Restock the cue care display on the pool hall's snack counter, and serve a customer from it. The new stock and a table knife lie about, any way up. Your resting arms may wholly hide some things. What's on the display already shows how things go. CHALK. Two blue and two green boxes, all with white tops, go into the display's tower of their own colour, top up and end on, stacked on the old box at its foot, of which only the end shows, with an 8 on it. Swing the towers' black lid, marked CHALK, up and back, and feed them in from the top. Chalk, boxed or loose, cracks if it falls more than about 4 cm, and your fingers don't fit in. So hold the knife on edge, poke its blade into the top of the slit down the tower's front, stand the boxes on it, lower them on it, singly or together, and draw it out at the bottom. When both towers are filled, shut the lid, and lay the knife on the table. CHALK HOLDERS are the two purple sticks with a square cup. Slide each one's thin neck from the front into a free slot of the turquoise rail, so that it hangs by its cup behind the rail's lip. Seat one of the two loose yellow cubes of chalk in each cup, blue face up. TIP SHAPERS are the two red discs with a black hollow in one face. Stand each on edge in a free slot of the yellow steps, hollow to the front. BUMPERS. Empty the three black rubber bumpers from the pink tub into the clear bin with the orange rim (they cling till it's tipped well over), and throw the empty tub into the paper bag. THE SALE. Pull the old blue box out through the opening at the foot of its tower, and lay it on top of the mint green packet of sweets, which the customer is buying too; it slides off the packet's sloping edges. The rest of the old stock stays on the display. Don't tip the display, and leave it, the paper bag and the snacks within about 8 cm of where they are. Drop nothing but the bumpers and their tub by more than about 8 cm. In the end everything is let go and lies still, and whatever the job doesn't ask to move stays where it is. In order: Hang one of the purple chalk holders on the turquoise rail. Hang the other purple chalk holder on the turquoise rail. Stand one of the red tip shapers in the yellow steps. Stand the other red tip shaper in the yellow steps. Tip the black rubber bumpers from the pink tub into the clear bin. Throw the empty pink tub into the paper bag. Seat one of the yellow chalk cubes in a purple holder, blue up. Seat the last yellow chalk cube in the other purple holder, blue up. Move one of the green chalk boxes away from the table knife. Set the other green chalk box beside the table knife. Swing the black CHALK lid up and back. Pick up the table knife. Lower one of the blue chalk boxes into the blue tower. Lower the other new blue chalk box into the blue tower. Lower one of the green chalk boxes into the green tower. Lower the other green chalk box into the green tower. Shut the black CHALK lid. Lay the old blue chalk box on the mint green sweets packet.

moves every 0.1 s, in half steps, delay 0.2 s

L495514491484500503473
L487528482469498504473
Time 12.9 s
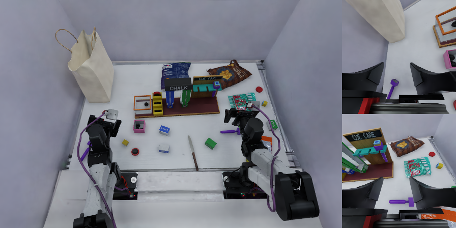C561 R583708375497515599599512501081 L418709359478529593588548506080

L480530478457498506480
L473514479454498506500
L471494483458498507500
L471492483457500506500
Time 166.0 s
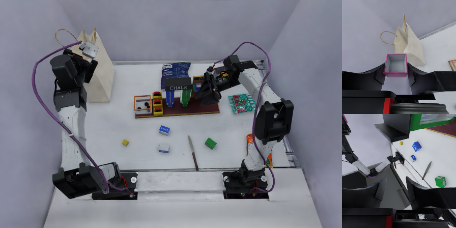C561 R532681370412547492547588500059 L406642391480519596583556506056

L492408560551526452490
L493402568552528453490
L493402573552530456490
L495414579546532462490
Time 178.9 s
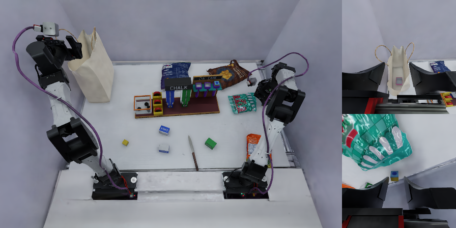C561 R639738404490599509550497587046 L395640418503499600600499497074

R482518495
R483514496
R482514495
R483514493
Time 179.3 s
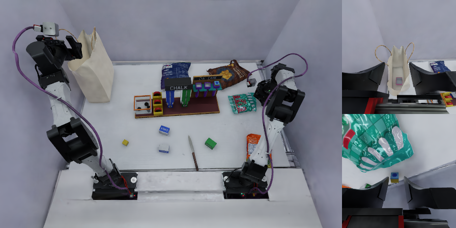C561 R639739404489599509550498587046 L395640418503499600600499497074

R485512495
R490504498
R494500502
R499498501
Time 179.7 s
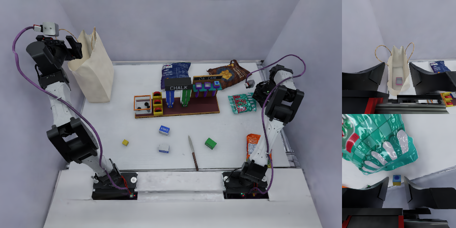C561 R637741403488599507549500587046 L395640418503499600600499497074

hold
R500498500500500500464
R500498500500500500464
R500498500500500500474
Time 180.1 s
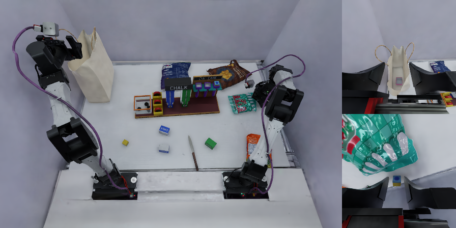C561 R637741403488599507549500587037 L395640418503499600600499497074

R500498500500500500487
R500498500500500500487
R501498501500500500487
R501478504503502500490
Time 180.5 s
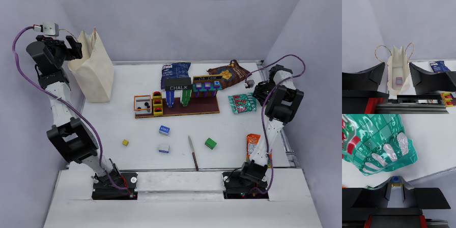C561 R637741403488599507549500587024 L395640418503499600600499497074

R502460509504502499490
R507432520512506495490
R511406530520510493490
R503394527526516490490
R492386521529522488490
R471372518538526485490
R454372517545528484490
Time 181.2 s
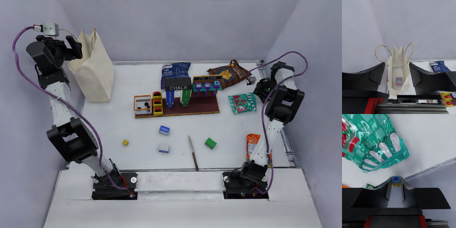C561 R637733405491599513553494585024 L395640418503499600600499497074

R441390515546526486490
R439404519546526486490
R460426522538524488490
R459428523542524490490
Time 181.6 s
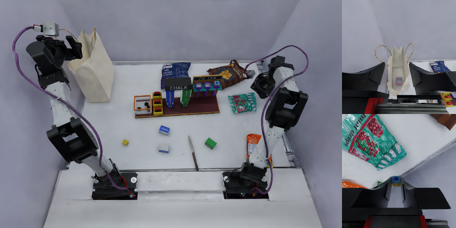C561 R626719404496595530559478578024 L395640418503499600600499497074

R452420524550524490490
R437410519557524492490
R425390527567524491490
R428386537571524496490
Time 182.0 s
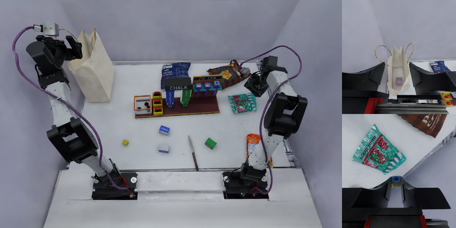C561 R615714403500591542564467570024 L395640418503499600600499497074

R436398536569524500490
R460418533558522502490
R460424530558522505490
R453420528559520506490
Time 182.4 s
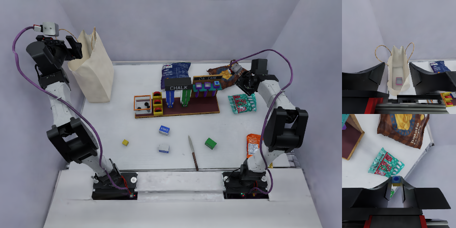C561 R601704405502577563566452557024 L395640418503499600600499497074

R460426525552518507490
R452414524557518510490
R449410524561518515490
R462424518553518514490
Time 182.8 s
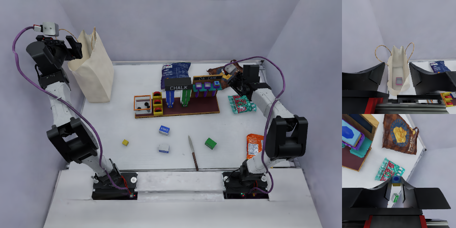C561 R592700405502566575570445546024 L395640418503499600600499497074

R452418516555516520490
R451412520559518525490
R465422518553518520490
R454420514555516526490
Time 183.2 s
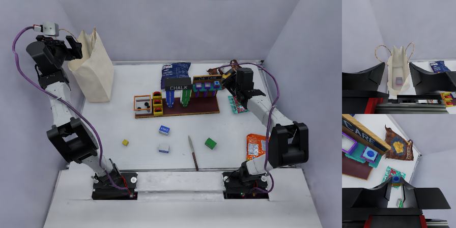C561 R582696405499553585575444535024 L395640418503499600600499497074

R453414513558518532490
R440414508561516539490
R433410506564514545490
R439404509564516550490
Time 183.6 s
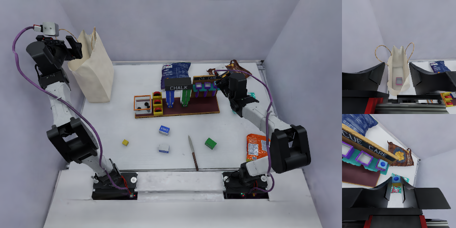C561 R571694404495539592580447526024 L395640418503499600600499497074

R446400508563516553490
R449396508562516557490
R452400506560516559490
R454414506556514560490
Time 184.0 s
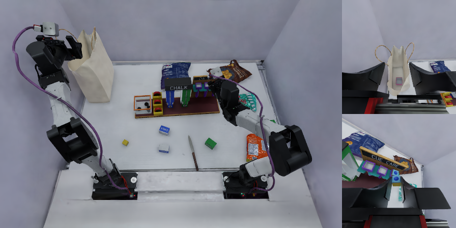C561 R559688403490518598589458516024 L395640418503499600600499497074

R456428505552512561490
R456444505546510564490
R456448505544510565490
R455456513539508562490
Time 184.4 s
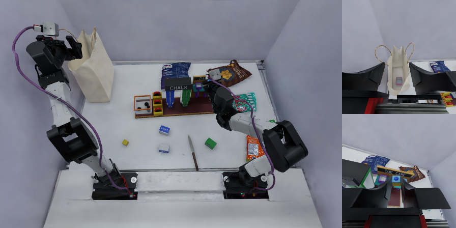C561 R549684403489498599597477510024 L395640418503499600600499497074

R456464520535506557490
R475474533528508547490
R489472545526510538490
R502470538522510528490
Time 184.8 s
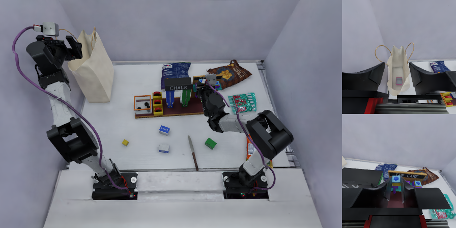C561 R540688405490489599599494510024 L395640418503499600600499497074

R511472528516510521490
R517478517512510513490
R518480514509510510490
R518486514508510509490
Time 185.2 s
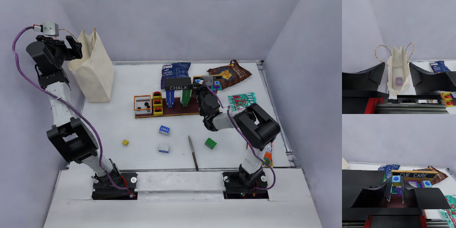C561 R537691409491487599600499509024 L395640418503499600600499497074

R519490512505510509490
R519488512505510509490
R521488511505510509490
R522494513504510507490
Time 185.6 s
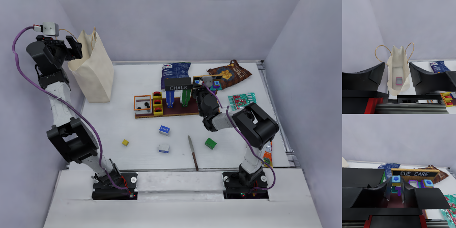C561 R537693409490488599600498509024 L395640418503499600600499497074

R522496513504510507490
R522494513505510506490
R522490513505510506490
R522486513505510506490
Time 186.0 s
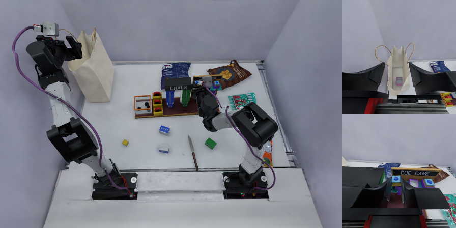C561 R537695409490489599600498510024 L395640418503499600600499497074

R523486511505510506490
R523486511505510506490
R522486513505510506490
R519486510505508506490
R514486506505506506490
R507486505505504506490
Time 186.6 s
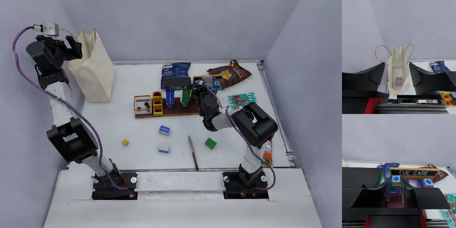C561 R539695410493488599600499507024 L395640418503499600600499497074

R501486504504502504490
R497488503
R496488501
R496492501
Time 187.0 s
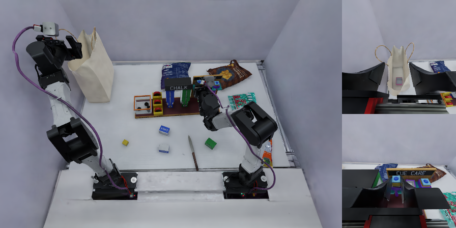C561 R540694411495487599600500505024 L395640418503499600600499497074

R497496500
R497496500
hold
hold
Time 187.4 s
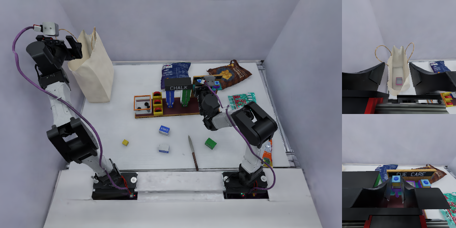C561 R540693411495486599600501505024 L395640418503499600600499497074

hold
R495504497501498501490
R493508495
R493514495
R495522497
R497528497
R499524496
R499516496
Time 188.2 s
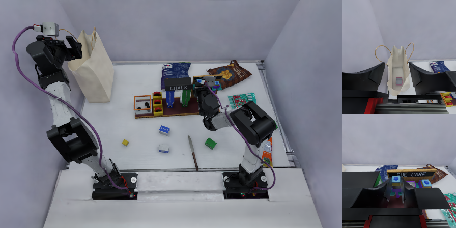C561 R540694411495485599600502505024 L395640418503499600600499497074

R500514494
R500514494
R500516494
R500516494
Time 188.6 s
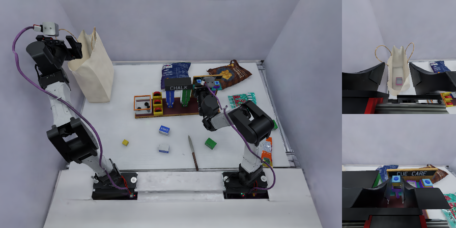C561 R540695411496484599600502505024 L395640418503499600600499497074

R500516494
R500516494
R500514494
R500514494
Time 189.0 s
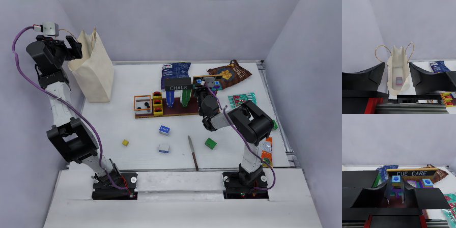C561 R540695411496484599600502505024 L395640418503499600600499497074

R499514496
R497512497495500497490
R497512497495500497490
R499512499495500497490
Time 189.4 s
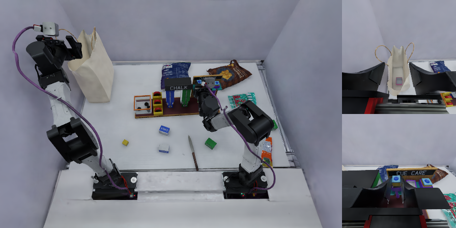C561 R540695411496484599600503505024 L395640418503499600600499497074

R499512499495500497490
R499512499495500497490
R499512499496500496490
R499512499496500496490
R499512499496500496490
R499512499
R499512499
R499510499
R500506497
R500500494499500499490
R500500494
R500500494
hold
R501484501
R501484501
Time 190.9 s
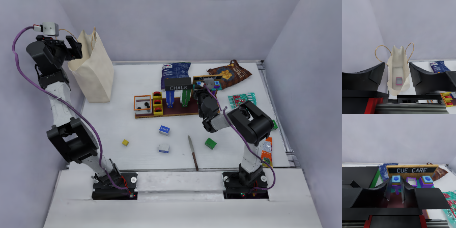C561 R540697410496486599600501505024 L395640418503499600600499497074

R501486501
R501486501
R501486501
R501486501
R501486501
R501486501
R501486501
R501488501
R501488501
R503488500
R503488500
R503488500
R501488501
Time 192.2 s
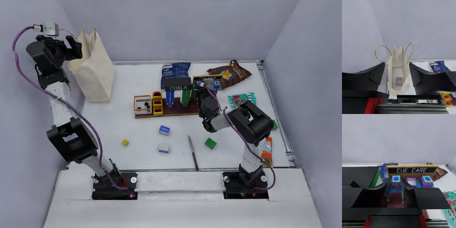C561 R540697410496486599600501505024 L395640418503499600600499497074

R501488501
R501490501
R501490501
R501490501
R501490501
R501490501
R500492500
R500492500
R500494500
R501494501
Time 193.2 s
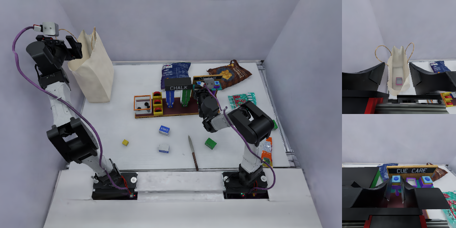C561 R540696410496486599600501505024 L395640418503499600600499497074

R500496500
hold
hold
hold
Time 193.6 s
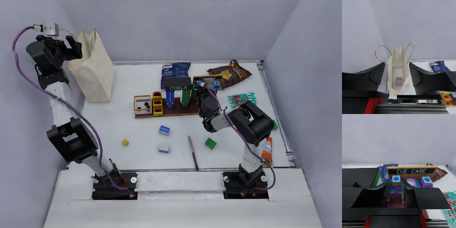C561 R540696410496485599600502505024 L395640418503499600600499497074

hold
R501496504
R504492507
R504492507
R500496506
R500500506
R500504506
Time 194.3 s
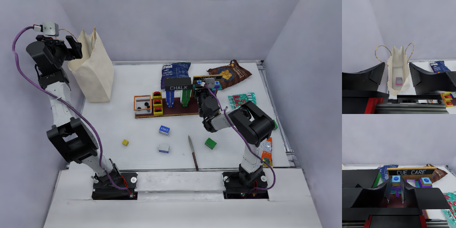C561 R540694410496484599600503505024 L395640418503499600600499497074

R500504506
R500504506
R500504506
R500504506
R497502505
R497502503
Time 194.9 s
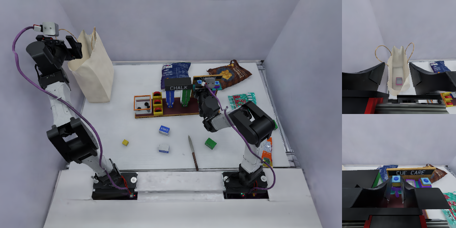C561 R540694410496484599600502504024 L395640418503499600600499497074

R496502501
R497504500
hold
hold
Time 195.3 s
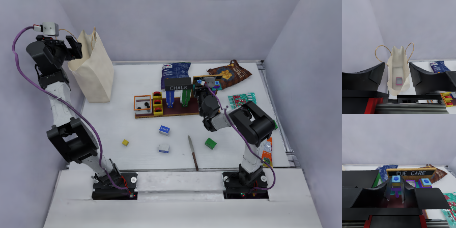C561 R540694410496485599600502505024 L395640418503499600600499497074

hold
R497504497497500500490
R495506497492500497490
R495502497493500498490
R495494497494502500490
R497492497
R499494496
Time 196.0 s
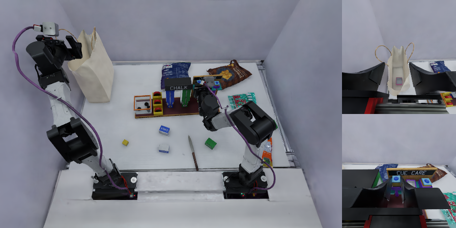C561 R540695411495488599600500505024 L395640418503499600600499497074

R500494497
R499494496
R499494496
R499492496
